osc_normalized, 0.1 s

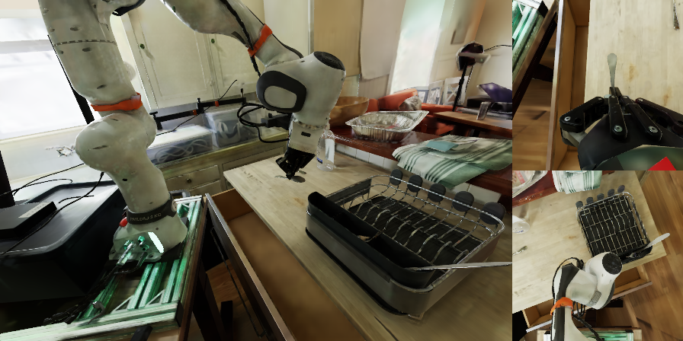R 423 36 186, -17 38 -91, 93 37 -2, 5. Camera 282 -537 497, 6 90 -44, 99 -11 -11

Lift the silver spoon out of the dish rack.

[-0.018, 0.056, -0.066, 0.023, 0.008, -0.004, 1.00]
